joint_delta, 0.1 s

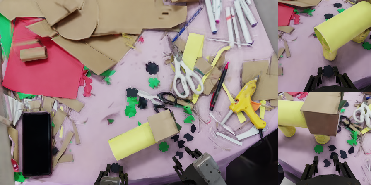R joints -59 16 -21 -120 -7 6 -6, 194 -77 54, 75 34 -57, 41 -91 0, 34. L joints 62 4 13 -119 13 3 -3, 200 104 33, 77 -27 -57, -33 -94 -1, 26. Camera 172 45 1039, 21 -5 -98, -22 -97 0

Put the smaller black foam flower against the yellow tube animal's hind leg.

R500500500500500500500499 L488514540515487500557493
